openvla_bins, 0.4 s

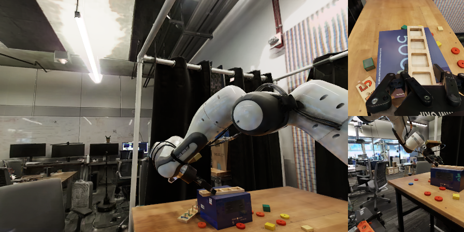R 177 350 803, 81 58 9, 22 -15 -96, 53. Camera 370, -3 -99 15

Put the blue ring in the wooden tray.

129 128 129 128 128 128 220
